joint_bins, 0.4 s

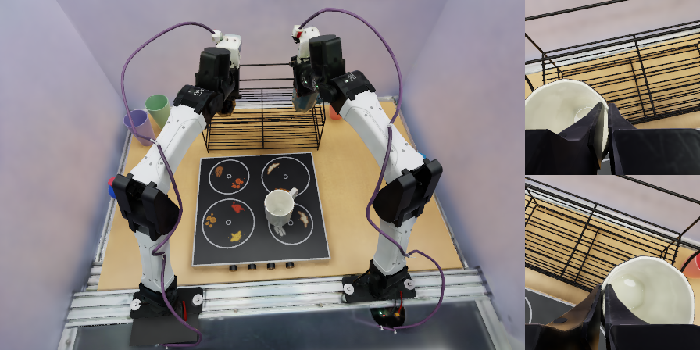R joints 22 111 122 -37 5 0, 511 -104 331, 85 28 -45, 33 -94 3, 6. L joints -27 116 123 -32 -12 -4, 530 80 319, 89 -20 -40, -23 -97 -2, 7. Camera -129 27 879, 52 -2 -85, -7 -100 -2

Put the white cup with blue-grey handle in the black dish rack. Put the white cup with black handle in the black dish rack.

127 167 166 120 127 127 0 132 168 171 115 133 127 0
